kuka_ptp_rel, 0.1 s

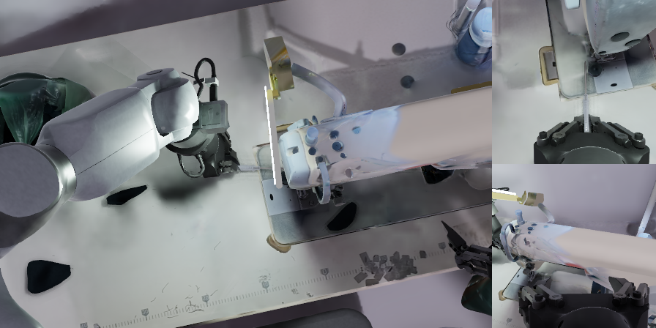R joints 44 -61 -106 139 41 -21 -16, 301 -333 236, 79 21 -58, 27 -96 2, 89. L joints -23 -84 107 -59 -60 9 36, 499 -43 19, -7 -37 -93, -98 19 0, 9. Camera 92 32 1321, 30 -7 -95, -22 -98 0

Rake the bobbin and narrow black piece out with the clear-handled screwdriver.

L: PTP_REL {A1 0.33, A2 1.80, A3 -1.66, A4 -2.81, A5 1.59, A6 1.60, A7 -1.23}
L: GRIP(0.0)
